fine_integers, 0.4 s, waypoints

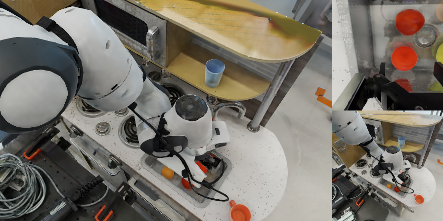R 596 -196 7, 10 -9 -99, -4 99 -10, 72. Camera 269 -331 849, 42 34 -84, 64 -77 0
59618,-19563,726,-701,30404,-1452,7208

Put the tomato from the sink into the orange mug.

60422,-20184,-3803,-722,30405,-1496,7189
